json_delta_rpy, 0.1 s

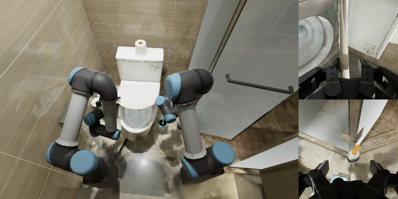R 443 -227 486, 16 -54 -83, -96 -29 0, 80. L 484 229 617, 71 -59 -37, 47 1 88, 38. Camera -186 43 1641, 55 -4 -84, -6 -100 0

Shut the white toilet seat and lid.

{"right": {"grip": 0.95}, "left": {"position": {"x": -2.6, "y": 0.4, "z": -4.0}, "rotation": {"roll": 0.0, "pitch": -0.8, "yaw": 0.0}}}
